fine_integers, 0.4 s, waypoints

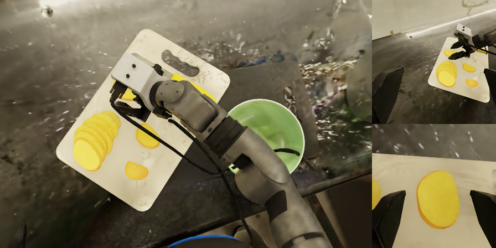R 398 96 12, 43 60 -68, 81 -58 0, 65. L 163 271 235, 87 -39 -30, -39 -92 5, 82. Camera 102 24 842, 25 -3 -97, -13 -99 0
39789,9601,1215,-23017,-11779,-10061,6537,16263,27085,23514,22958,-4219,16615,8180

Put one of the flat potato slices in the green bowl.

39846,9661,1201,-22965,-11777,-10105,6476,16264,27078,23510,22961,-4226,16612,8180
